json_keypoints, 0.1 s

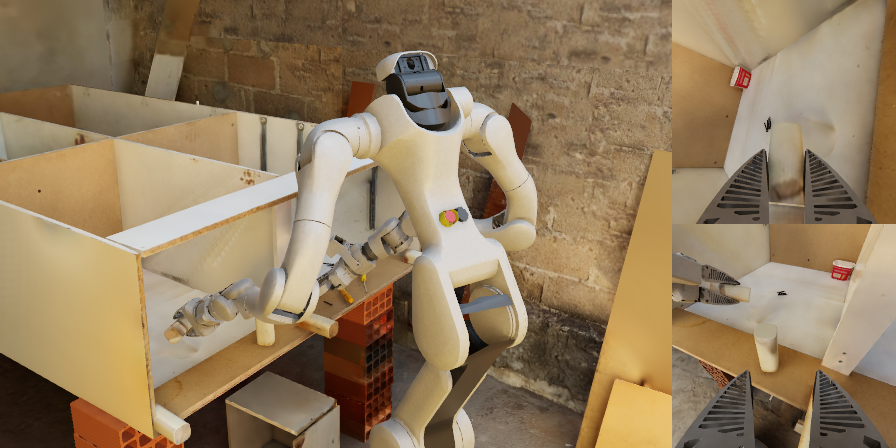R 391 57 168, 55 53 -65, 72 -70 4, 84. L 499 392 122, 83 11 -54, -46 -40 -79, 49. Base. Camera -1198 945 1057, 80 -50 -34, -53 -85 0
{"right": {"points": [325.7, -6.2, 246.0, 354.3, 93.3, 166.3, 428.5, 21.2, 170.2]}, "left": {"points": [399.5, 378.1, 187.6, 483.4, 378.0, 95.2, 515.3, 405.1, 149.5]}, "base": [0.0, 0.0, 0.000]}

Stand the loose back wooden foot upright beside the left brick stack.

{"right": {"points": [325.6, -6.2, 246.0, 353.5, 93.8, 166.0, 429.0, 20.6, 170.1]}, "left": {"points": [364.4, 362.3, 202.1, 454.7, 370.2, 122.4, 469.3, 373.6, 143.6]}, "base": [-0.1, -0.1, 0.000]}
